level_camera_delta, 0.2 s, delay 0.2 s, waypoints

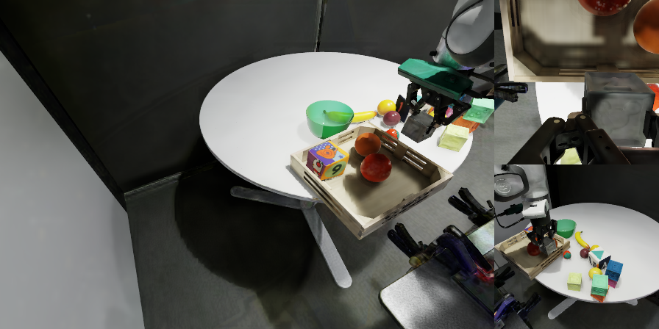R 427 422 527, 0 100 2, -46 -2 89, 48. Camera 554, -6 71 70, 100 8 0

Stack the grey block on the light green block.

R572494516498474500460
